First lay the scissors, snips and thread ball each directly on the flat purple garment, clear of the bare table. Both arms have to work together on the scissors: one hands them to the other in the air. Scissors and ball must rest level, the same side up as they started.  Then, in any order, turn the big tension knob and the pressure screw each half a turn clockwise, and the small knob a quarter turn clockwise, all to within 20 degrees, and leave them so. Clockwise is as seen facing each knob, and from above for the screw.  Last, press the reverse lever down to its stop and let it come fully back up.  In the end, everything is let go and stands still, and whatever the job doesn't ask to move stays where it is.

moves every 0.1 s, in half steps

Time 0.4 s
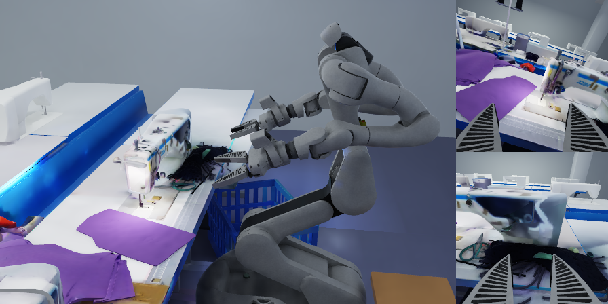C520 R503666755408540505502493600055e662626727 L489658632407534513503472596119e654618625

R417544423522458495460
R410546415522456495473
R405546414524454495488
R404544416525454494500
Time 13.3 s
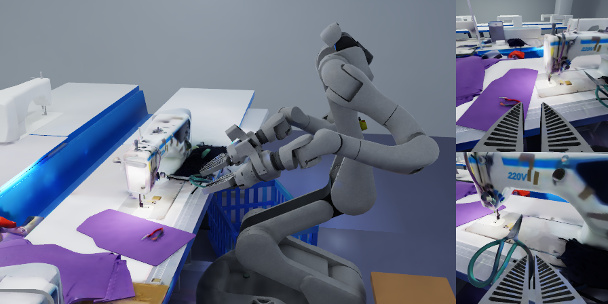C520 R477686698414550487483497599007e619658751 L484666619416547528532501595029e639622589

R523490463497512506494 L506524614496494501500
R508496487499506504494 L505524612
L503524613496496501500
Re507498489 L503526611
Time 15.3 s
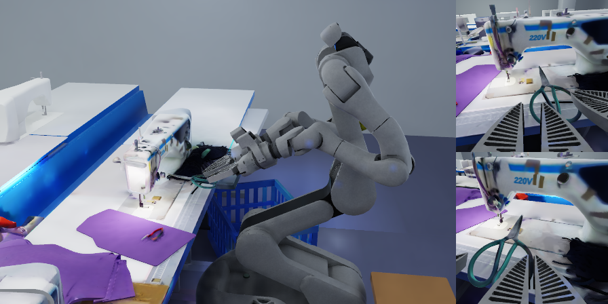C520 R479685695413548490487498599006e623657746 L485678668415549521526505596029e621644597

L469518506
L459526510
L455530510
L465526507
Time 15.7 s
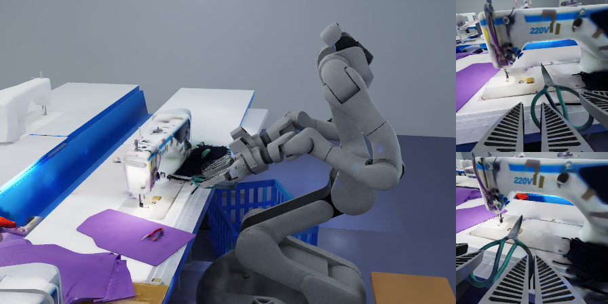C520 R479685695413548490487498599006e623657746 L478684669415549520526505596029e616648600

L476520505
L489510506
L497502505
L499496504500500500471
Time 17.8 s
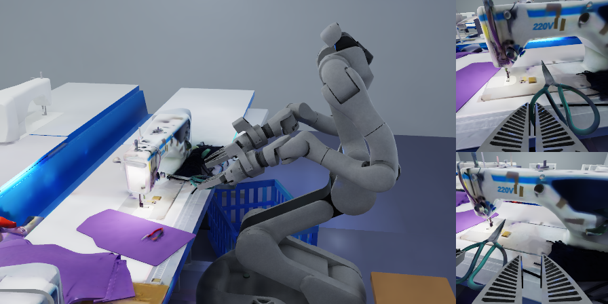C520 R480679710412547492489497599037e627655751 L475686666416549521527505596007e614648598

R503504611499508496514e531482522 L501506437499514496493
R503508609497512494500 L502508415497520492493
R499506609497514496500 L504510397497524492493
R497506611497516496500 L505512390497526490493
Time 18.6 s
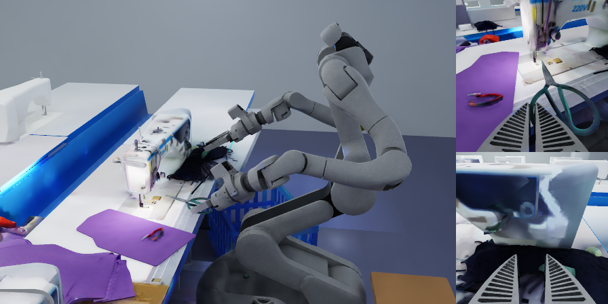C520 R478680760415551510511498599044e629653754 L472689622431558544556504583007e612626571

R491506614497518496500 L432510402497524492493
R489504614495516497500 L410508415497522494493
R485504615495516497500 L386498437495518497493
R483504613497518496500 L376494452495514497493
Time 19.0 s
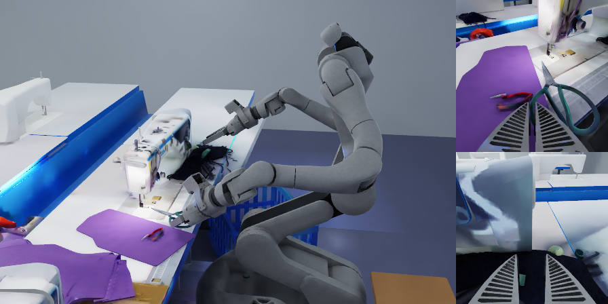C520 R476681785418554520524499597044e621656755 L455693609442563552568501574007e588620563

R471516597496518488500 L370484463496512501493
R461530580494516483500 L368480464498508502493
R457522554494512487500e394510521 L372478467498508502493
R464514533495508491500e420500523 L372474467498506502493
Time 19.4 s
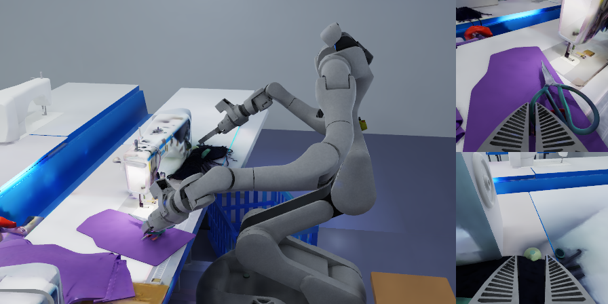C520 R471687800427563526534500594044e604659758 L434696604449565556574499568007e560617565

R478506515497504494500 L377472474499504504493
R488498502 L384474482501504506493
R495498493e508492527 L404486495
R497500492e515490534 L413490502
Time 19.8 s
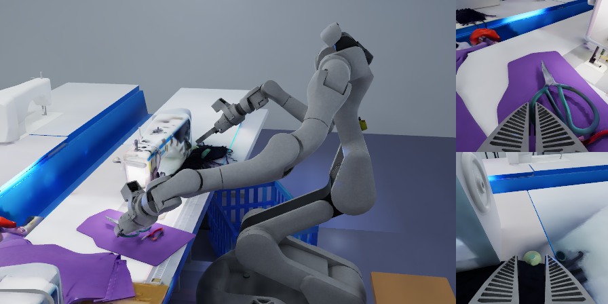C520 R469687800428564526535501594044e599658761 L415697601450566557575501566007e538613574

R501500504 L448504507
L473506508
R499502496e511492521 L492508503
Re511492525 L500504502
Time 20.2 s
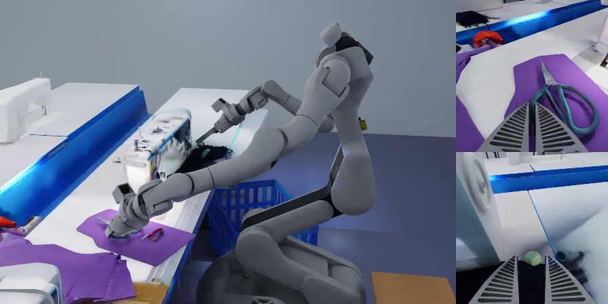C520 R468687800428564526535500594044e601657763 L410698602449564557575501566007e529611579

R503500506
L504504499
L502502498
hold
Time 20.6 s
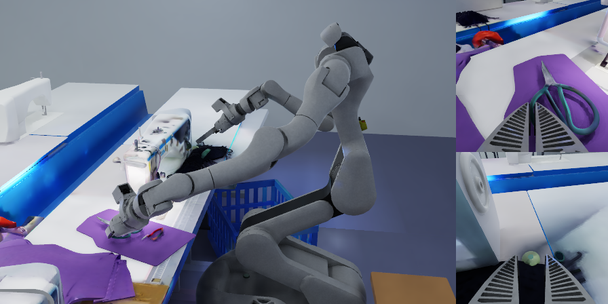C520 R469687801428564527535500594044e601657765 L410698602449564557575501566007e529611579

hold
hold
hold
hold
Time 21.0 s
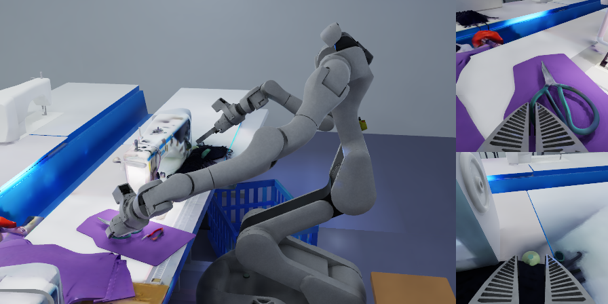C520 R469687801428564527535500594044e601656765 L410698602449564557575501566007e529611579

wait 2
R488510504499500494500 L500500500500500500514
R479518507497500490500 L500500500500500500513
R467522511496498488500e448486533 L504488497500500500511
R463528511496498488500e449480541 L507478493
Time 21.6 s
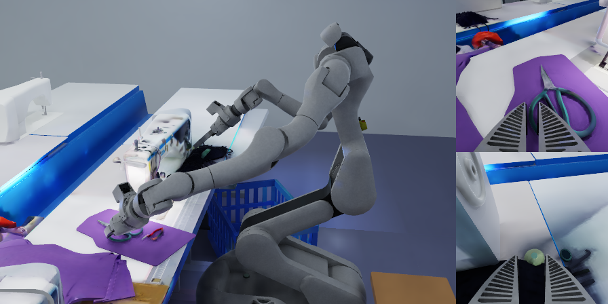C520 R465693800433571524534500594044e594655768 L410696602449564557576501565018e531611578

R473520522499502494500 L517468479
R482514515500502498500 L528462468
R489516506e505488524 L541460458500494500518
R493516505e512488529 L550462455502490502518e583484444
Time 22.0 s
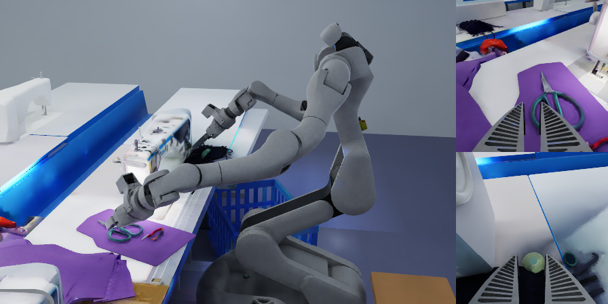C520 R462697802435572524535500594044e591653772 L414686597446561558574501568030e541611571

R497508510 L562476455500488502510e595480443
R501504504 L566480451500484502500
R498500500500500500482 L570492464503480504500
R498500500500500500482 L573506472505478503500
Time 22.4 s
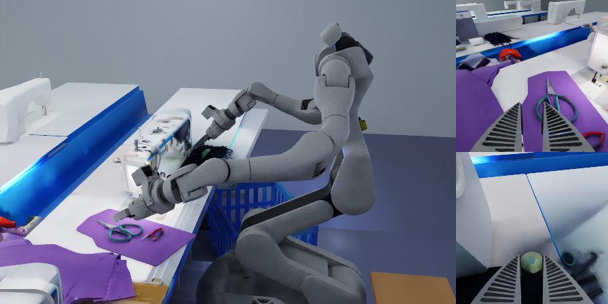C520 R462698803435572524535500594034e592653774 L423674587434554551563504577035e562608561

R498500500500500500492e506490517 L582514479506478501500
R498498500500500500495e507490521 L584508480508474503500
R501496506502500500495 L586506480509472505500
R502500500500500500495 L590504480511470507500
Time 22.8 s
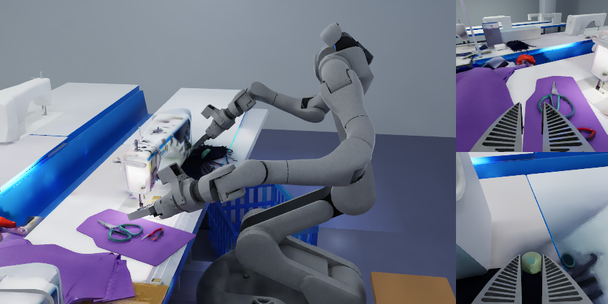C520 R461698803435572524535500594033e593652776 L435669581421546540547505588035e586612559

R502502498500500500505 L582494479513470508500
L576490478513472508500
L558490482509478507500
L543494488506484503500
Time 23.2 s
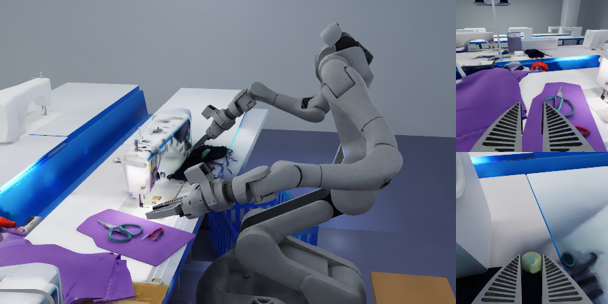C520 R462698803435572524535500594033e593651776 L447665576412538528530501595035e606619565

Re504494512 L522498497504492501500
Re504494512 L510504501
R501500504 L502502502
hold
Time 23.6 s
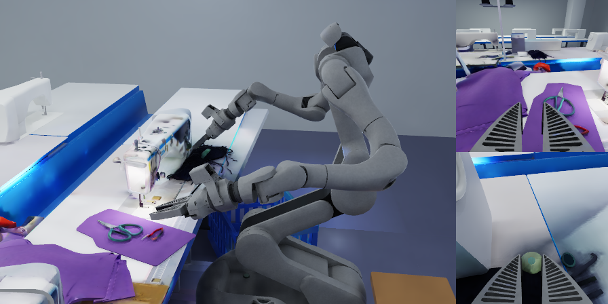C520 R462698803435572524535500594033e594651778 L449665576411537526528500596035e610620566

hold
R502484500500500502500
R506466499503500506500
R513440494506498511500
R522430485504496516500
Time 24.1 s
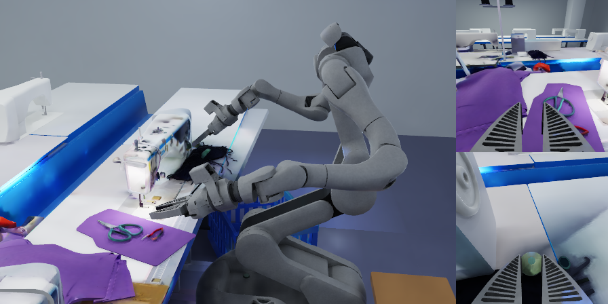C520 R463689802431568526534500594033e599650778 L449665576411537526528500596035e610620566

R547442461505492520500
R572458438507484519500
R572482403504480514500
R556496381503478508500
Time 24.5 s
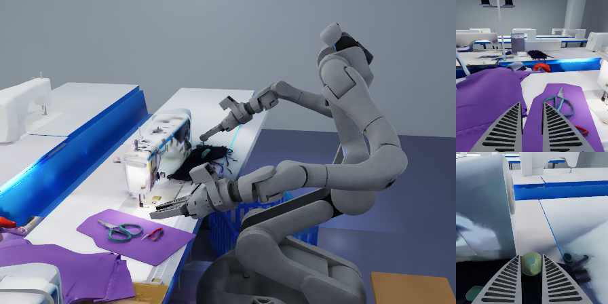C520 R474681789421557520524499597033e619648776 L449665576411537526528500596035e610620566

R525502369501478504500
R500504367498480500500
R487498373500482500500e473522479
R481490375502482502500e464526475
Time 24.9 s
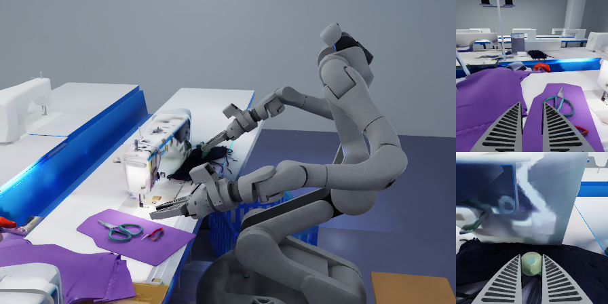C520 R476683761419558508510500599033e622649772 L449665576411537526528500596035e610620566

R481490373502482502500
R481490377500482502500
R479488380500480502500
R479490380502482502500e449530452
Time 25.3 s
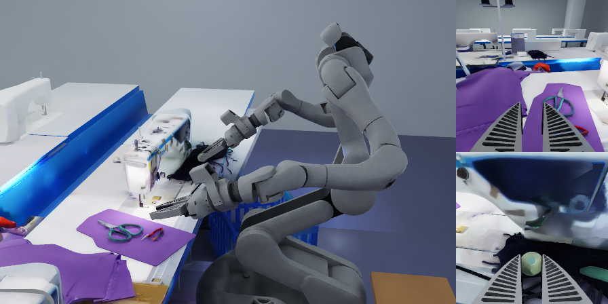C520 R474684734419559497496500600033e614654767 L449665576411537526528500596035e610620566

R477490378502482502500e447532441
R479490374498482502500
R477492378500482502500
R479494380500482500500
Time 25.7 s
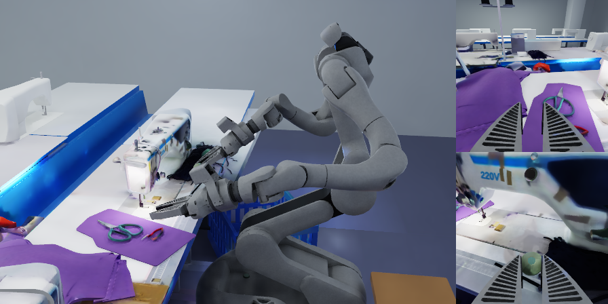C520 R471684708421559486482500598033e604659756 L449665576411537526528500596035e610620566

R477492380500482500500e445514437
R477494378500482502500e448510432
R482496369500482500500
R482496371500482500500
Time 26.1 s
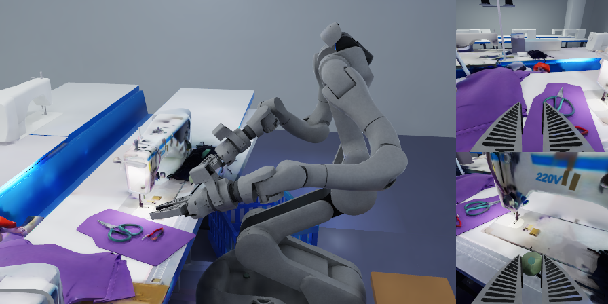C520 R469685681424560476469500595033e594661744 L449665576411537526528500596035e610620566

R479494376500482500500
R477494376500482500500
R478494372500482500500
R480494371500482502500
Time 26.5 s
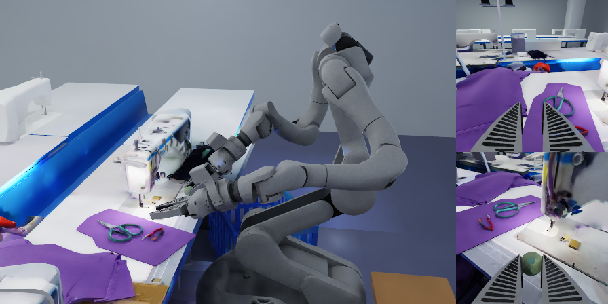C520 R467686656428561466457499590033e582659733 L449665576411537526528500596035e610620566

R480494371498482502500
R478494372498482500500
R476500372501484496500
R474506372503488494500
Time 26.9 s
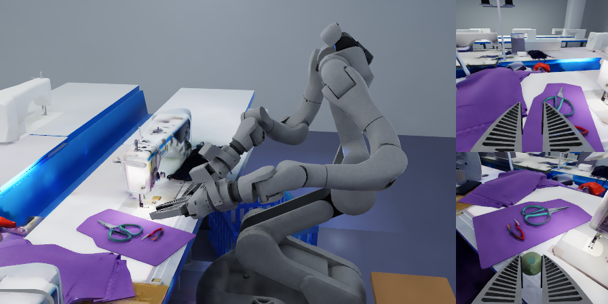C520 R464688630434563459447500585032e571653722 L449665576411537526528500596035e610620566

R473514375507492491500
R473522379508496487500
R478518400508498487500
R483512422507498491500
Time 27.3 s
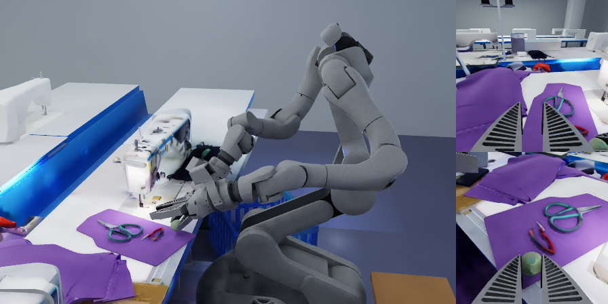C520 R460695609442571461444500583032e561640704 L449665576411537526528500596035e610620566

R488512455
R493514479e478484499
R495510495e483498510
R485502510
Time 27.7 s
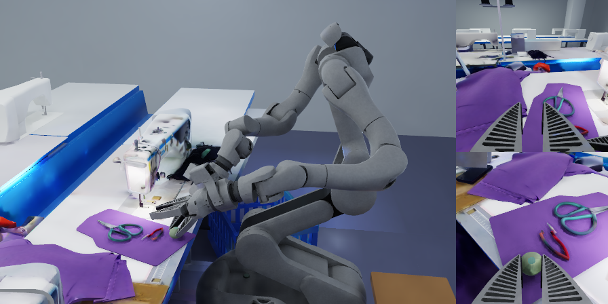C520 R460697604443572461444500583032e558636701 L449665576411537526528500596035e610620566

R491498507
R493500505
R495500505
R497500505
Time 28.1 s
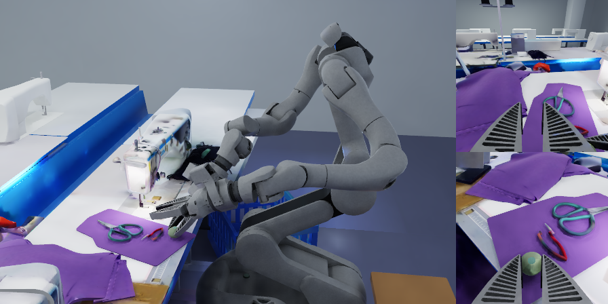C520 R459697605442572461444500583032e558636701 L449665576411537526528500596035e610620566

hold
hold
hold
R500498500500500500514
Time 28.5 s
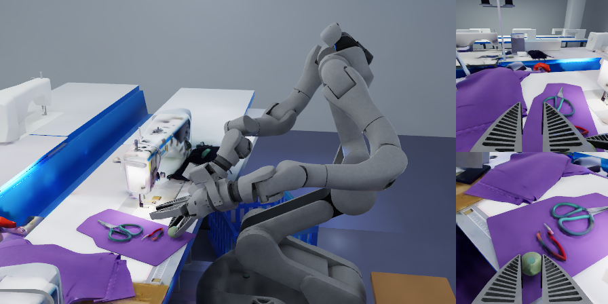C520 R458697605442572461444499583034e558636701 L449665576411537526528500596035e610620566

R500498500500500498512
R506484503500500498507
R511472507
R517460522498502502500e502524530 L502502516502500502500
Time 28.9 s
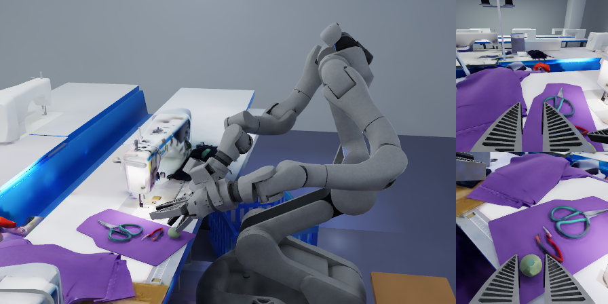C520 R459692606442572461445500583043e558637703 L449665576411537526528500596035e610620567

R522458543497504505500e510540545 L504504532503498504500
R519466580494504513500 L506504562507496507500
R521478606490506515500 L509502582512494511500
R521490626492510513495 L512502601514492512500
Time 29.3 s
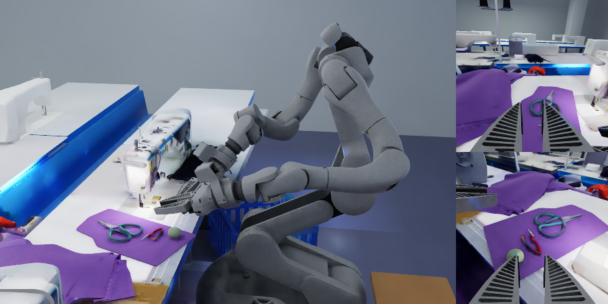C520 R462683622434563460448500585042e564649717 L451667591409532525525495597035e614626572

R522488628493512511495e580560580 L513500611514490514500
R524490628495512509492e583548563 L514498615516490514500
R529494621497512506492 L513498611516490514500
R527496621499514504492 L511498612516490514500
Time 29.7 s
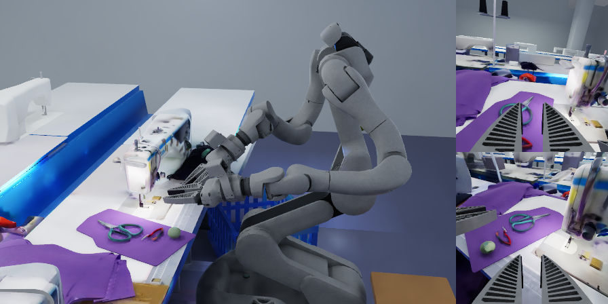C520 R465678647426557464456500590030e578658731 L454670616405522523520487597035e619635584

R521494626501514504492 L511496610516490516500
R521494624500514502492e572516543 L511496608516490516500
R521494624500514502492e576512536 L508498606516488514500
R528496617498514502492 L506504606516488514500
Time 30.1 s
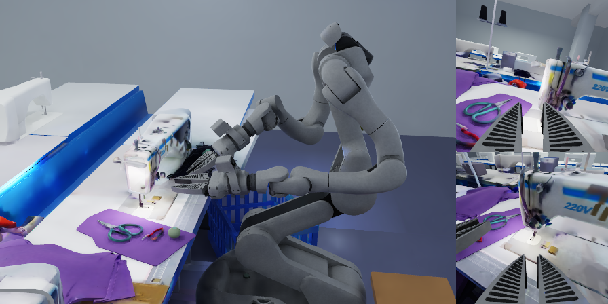C520 R467675673420554472467499594017e590661741 L457671641402511519516478596035e620644598

R526496620500514502492 L503504607516488516500
R523492620500514502493 L484508593516486516500e471548601
R522492616498514502495 L469510581516486516500e456548603
R522492616498514502495e571488547 L467506557514488514500
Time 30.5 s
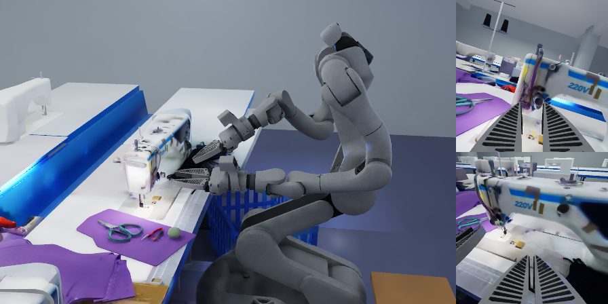C520 R470671699416551481478499597004e602660752 L455673660401499511511469594035e615653615

R524492616498514502495e573484545 L473502538510492511500
R524492614498514502500 L484498516505496505500
R523494612498512502500 L493496505
R522494604498512502500
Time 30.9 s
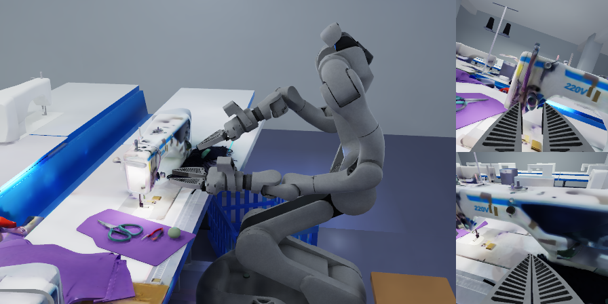C520 R473668725413548490489499599000e614656761 L452673663400496509510466594035e611655621

R523498592498510502500
R519500562498508500500
R516504540
R506502517 Le495502491
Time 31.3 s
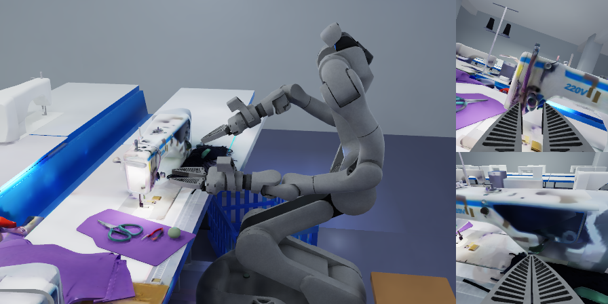C520 R475666737412547495494500600000e622652766 L452673663400495509510466594035e611655621

R505504503 Le495500491
R504504497
hold
hold
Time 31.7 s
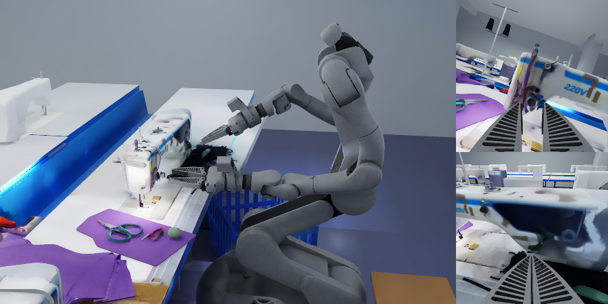C520 R476667737412547494493500600000e622652766 L452673663400495509510466594035e610656620

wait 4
L488498502
L474498502
L468500502
L470500502
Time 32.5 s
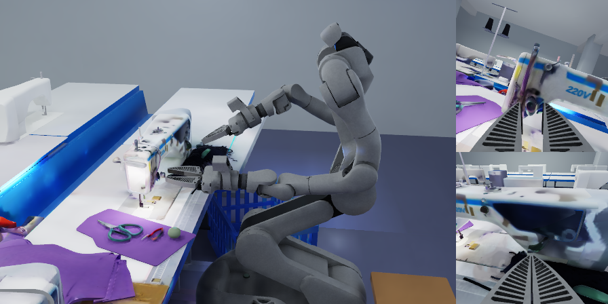C520 R476667737412548494493500600000e623652766 L447672664401495509510466594035e607657620

L474500502
L478502501
L486504500
L494504499
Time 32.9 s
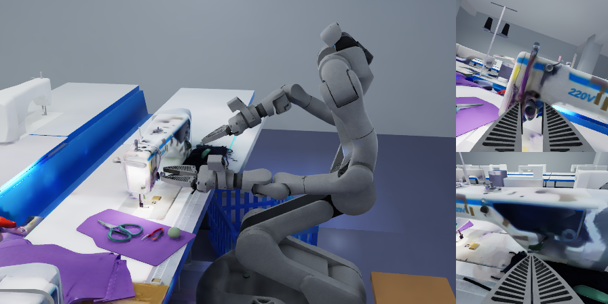C520 R476667737412548494493500600000e623652766 L444672664401495509510466594035e604658621

L500504498500500500495
L500504498500500500495
L500502498500500500494
L500500500500500500494
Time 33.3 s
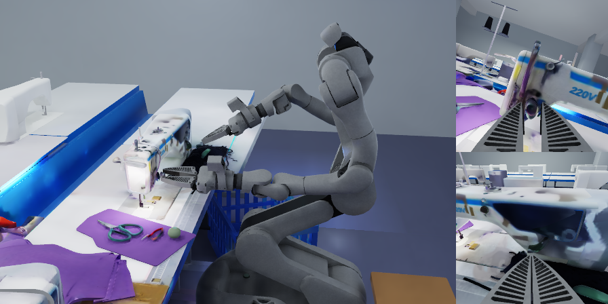C520 R476667737412548494493500600000e623652766 L444673664401495509510466594027e604658621

L500500500500500500494
L500500500500500500494
L500500500500500500494
L500500500500500500494
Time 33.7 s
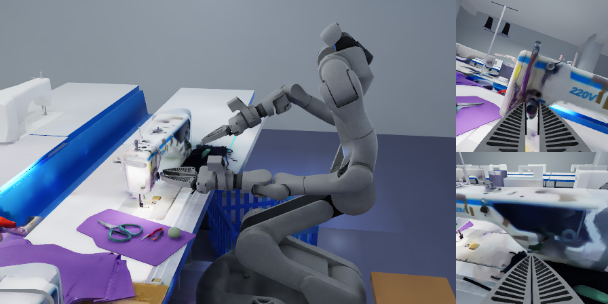C520 R476667737412548494493500600000e623652766 L444673664401495509510466594020e604658621

L500500500500500500494
L500500500500500500495
L500500500500500500495
L500500500490500501507
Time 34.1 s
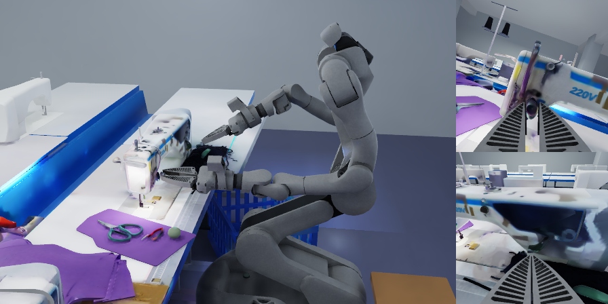C520 R476667737412548494493500600000e623652766 L444673664401495509510467594020e603658621

L500500500482500500500
L500500500468498502500
L500500500456498504500
L500500500440496504500
